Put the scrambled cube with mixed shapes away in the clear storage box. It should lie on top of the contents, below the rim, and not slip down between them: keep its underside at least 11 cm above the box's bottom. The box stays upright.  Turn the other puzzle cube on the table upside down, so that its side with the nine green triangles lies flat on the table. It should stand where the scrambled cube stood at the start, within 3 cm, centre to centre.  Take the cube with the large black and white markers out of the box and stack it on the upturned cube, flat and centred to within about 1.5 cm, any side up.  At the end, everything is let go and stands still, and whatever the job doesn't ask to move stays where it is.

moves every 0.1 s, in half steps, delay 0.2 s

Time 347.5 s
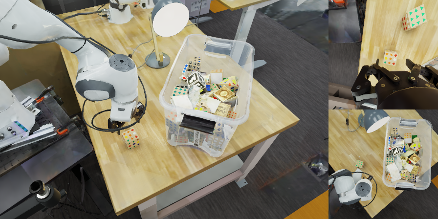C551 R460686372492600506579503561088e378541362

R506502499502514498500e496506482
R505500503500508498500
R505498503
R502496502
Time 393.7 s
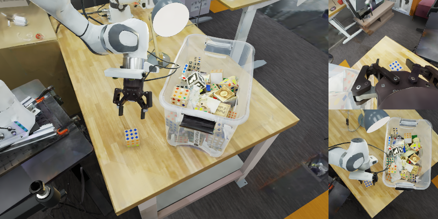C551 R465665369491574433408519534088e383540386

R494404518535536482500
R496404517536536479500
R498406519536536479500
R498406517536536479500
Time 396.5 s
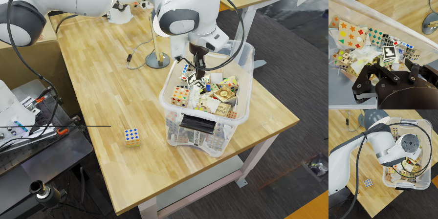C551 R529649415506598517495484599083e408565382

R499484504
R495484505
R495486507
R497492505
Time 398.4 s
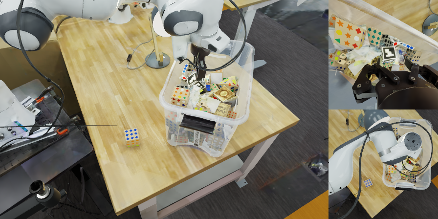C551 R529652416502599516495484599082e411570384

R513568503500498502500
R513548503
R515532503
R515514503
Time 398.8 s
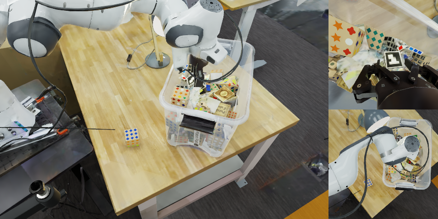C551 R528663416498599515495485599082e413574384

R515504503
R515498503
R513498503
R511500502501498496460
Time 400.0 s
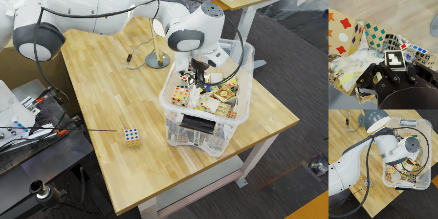C551 R530666416499599515495485599057e414577384

R499502504
R499502504
R499502504
R499504504
R499502504
R499494506
R500486508
R499456506501498496490
R499428506503500493490
R495386503502500489490
R486352503504500489490
R472328496503502487490
R456322485504504489490
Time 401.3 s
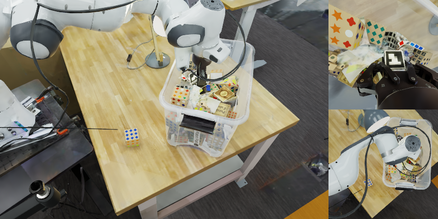C551 R532658416503599515494485599056e413574384

R429336467505508493490
R410354455505514497490
R383386436507520505490
R365414422509526510490
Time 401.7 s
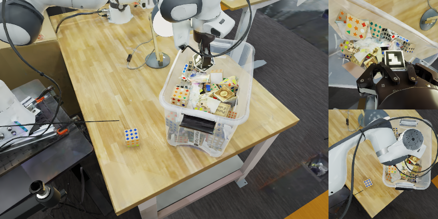C551 R533633414513598517494484599056e406562382

R343450406508532519490
R326474394510538524490
R313492389513540530490
R304500386513542532490
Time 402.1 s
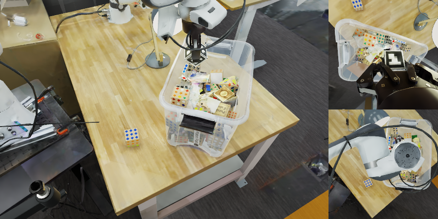C551 R521619402513597520504479598056e393549377

R305504390513544532490
R310506395513544532490
R323518407513546532490
R336526418514546534490
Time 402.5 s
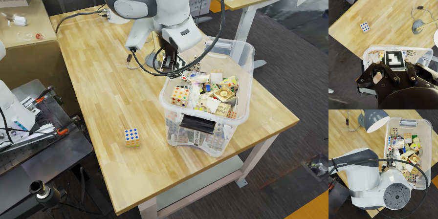C551 R501619383505596526526473593056e379539373

R356542436514548534490
R372554449516550535490
R394570467518550535490
R409580478519552537490
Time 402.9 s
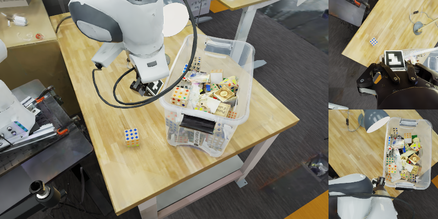C551 R482623368497595532548473583056e370535373

R428592492521552536490
R445602500521554536490
R458610503521554536490
R466614502521556536490
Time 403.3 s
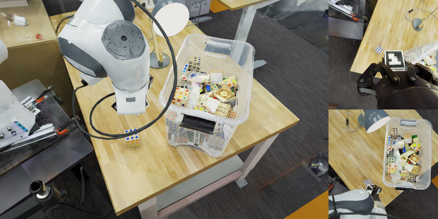C551 R472636362492591541570476567056e370535370

R469616501521556536490
R471614498521556536490
R473606500520554534490
R476598501520552532490
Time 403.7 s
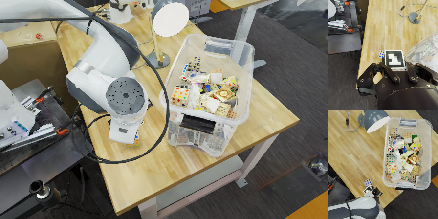C551 R468653361488585552587483546056e376540363

R478580503517544529490
R480564504514538526490
R485540507510530518490
R490522509507524515490
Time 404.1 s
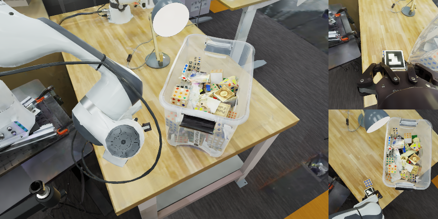C551 R465669359489578561597494525056e382546355

R492504510507516511490
R492492512504512507490
R494488512503510505490
R494486512503508505490
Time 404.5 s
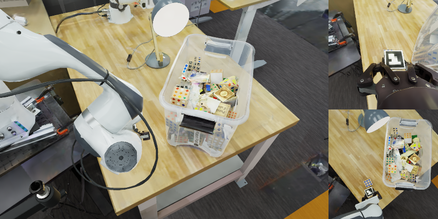C551 R464675358490576564599498517056e384549352

R494486512503508505490
R492486512503508505490
R492486510503506503490
R490488509
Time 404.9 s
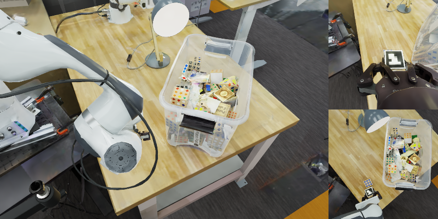C551 R465675359491576565599499515056e384549352

R490488509
R487490507
R489492507
R491494504
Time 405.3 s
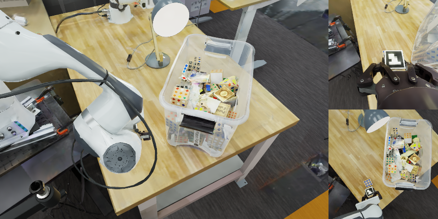C551 R465674359492575566599500513056e384549352

R494498501
hold
hold
hold
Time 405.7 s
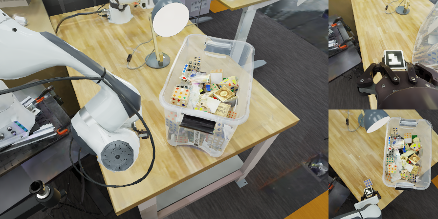C551 R463673360491575566599500513056e383548353

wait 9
R503506505
R503510512
R501522531
R496534548502500500490
R496548562
R495558569502500500490
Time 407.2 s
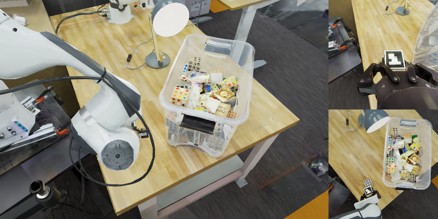C551 R463674362491574566599500513056e383548353

R497562560
R498562548
R502558526
R503554512
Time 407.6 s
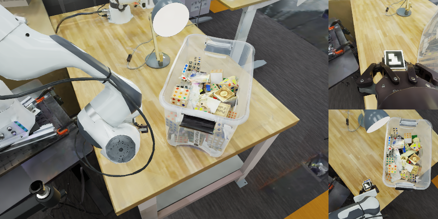C551 R462680371490573568599501513056e385550353

R505544503
R506538501
R506530501
R508524500
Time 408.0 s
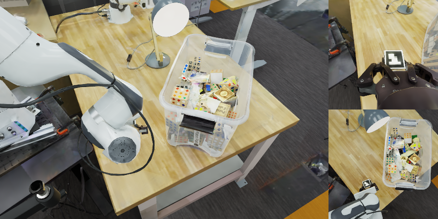C551 R461686374490572568599502513056e388552352

R508518500
R508514500
R510512500
R510512500
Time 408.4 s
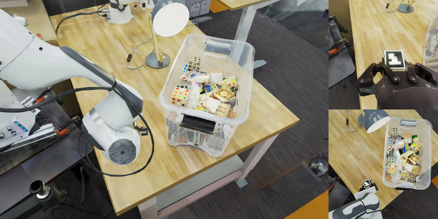C551 R461689374490572568599502513056e389553351

R510512500
R508510500
R504506501
R502504502
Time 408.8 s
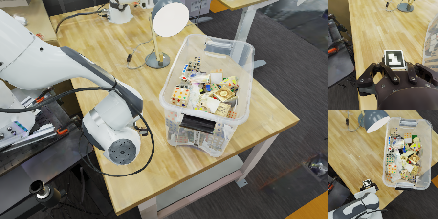C551 R462689374491573568599501513056e389553351

hold
R500502500500500500533
R500502500500500500533
R500502500500500500533
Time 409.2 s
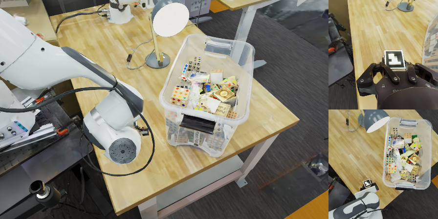C551 R462690374491573567599500513056e389554351

R500500498500500500524
R501490494500500500516
R502478489500500500507
R501450479
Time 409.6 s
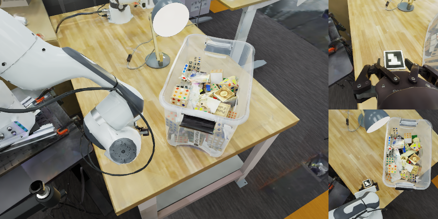C551 R462690374491573568599500513085e389554351

R500422471
R496394464
R493376459
R487382460
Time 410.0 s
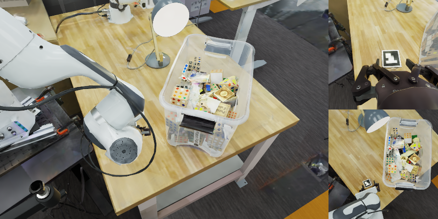C551 R464686372492573568599498513088e388552352

R484396465497502507500
R480424476498502509500
R478446483498500509500
R477466491498500509500
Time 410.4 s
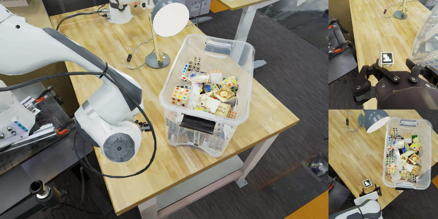C551 R466671367494573568599496513088e383547354

R478478493498500511500
R478484493498500511500
R478486493498500511500
R480486492498500509500
